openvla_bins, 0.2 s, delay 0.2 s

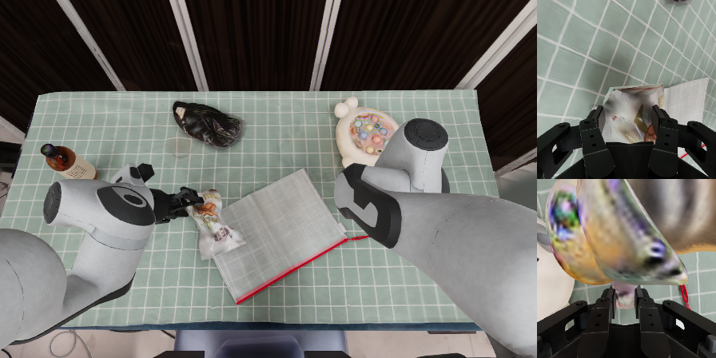R 277 44 825, 6 36 93, -12 93 -35, 19. L -196 71 804, 47 10 87, 77 -53 -35, 50. Camera 872, 0 -35 -94

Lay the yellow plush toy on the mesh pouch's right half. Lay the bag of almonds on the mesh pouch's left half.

125 129 128 128 128 128 0 134 134 140 128 128 131 32
